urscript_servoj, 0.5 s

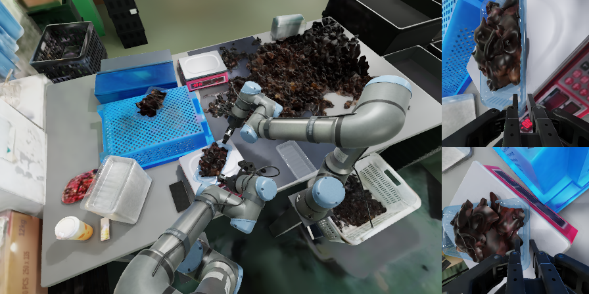R joints -55 -97 -117 -46 116 -9, 428 -21 159, -14 45 -88, 68 -60 -41, 16. L joints -140 -75 -144 -43 128 -3, 234 77 153, 55 31 -78, -52 -60 -61, 16. Camera -90 207 1055, 47 -19 -86, -37 -93 0
servoj([-0.9549, -1.7009, -2.0455, -0.7995, 2.0310, -0.1552]) # right
rq_move(209) # right
servoj([-2.4409, -1.3098, -2.5065, -0.7452, 2.2404, -0.0499]) # left
rq_move(209) # left

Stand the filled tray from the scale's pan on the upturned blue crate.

servoj([-0.9333, -1.7398, -2.0733, -0.7229, 2.0263, -0.1313]) # right
rq_move(208) # right
servoj([-2.3910, -1.3652, -2.5513, -0.6097, 2.2322, 0.0121]) # left
rq_move(210) # left
